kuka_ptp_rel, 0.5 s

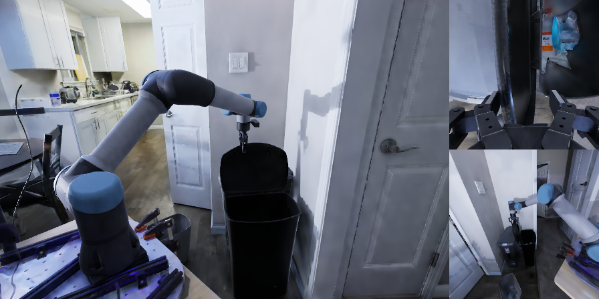R joints -178 -40 57 -107 -89 43, 798 165 864, 1 2 -100, -66 -76 -2, 60. Camera -131 -569 1262, 69 65 -33, 68 -73 -2

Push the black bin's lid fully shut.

PTP_REL {A1 -1.91, A2 -3.35, A3 6.77, A4 -4.52, A5 1.82, A6 -1.88}
GRIP(59.7)
